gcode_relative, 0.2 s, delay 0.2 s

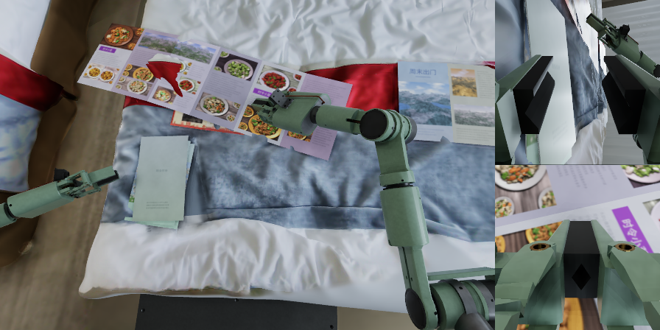R 669 -36 19, 42 64 -64, 84 -55 0, 0. L 458 300 53, 49 -85 -20, -4 -25 97, 34. Camera 302 -70 734, 27 7 -96, 7 -100 -6

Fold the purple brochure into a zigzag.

T1 G91 G1 X-1.0 Y2.4 Z-0.3 A-0.1 B-0.1 C0.1 S0.0
T2 G91 G1 X0.0 Y0.0 Z0.0 A0.0 B0.0 C0.0 S34.4
